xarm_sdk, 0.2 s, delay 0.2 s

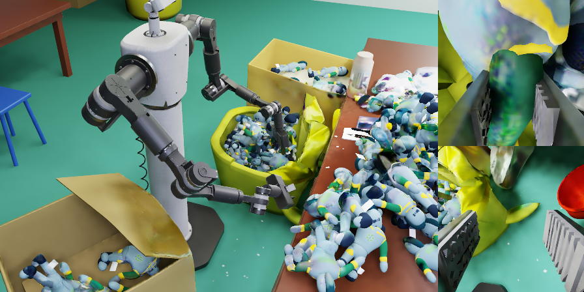R 599 -19 490, 24 77 -59, 60 -59 -53, 46. L 467 479 348, 20 0 -98, -57 81 -12, 22. Camera 824 -1538 1767, -28 78 -56, 94 34 0
right.set_servo_cartesian([599.5, -18.6, 490.0, -137.9, -37.4, 16.7])
right.set_gripper_position(487)
left.set_servo_cartesian([467.2, 479.0, 348.2, -173.3, 9.4, -144.0])
left.set_gripper_position(231)

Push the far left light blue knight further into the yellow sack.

right.set_servo_cartesian([599.4, -18.7, 489.8, -137.9, -37.3, 16.8])
right.set_gripper_position(468)
left.set_servo_cartesian([469.0, 481.2, 340.9, -171.4, 8.7, -144.1])
left.set_gripper_position(0)
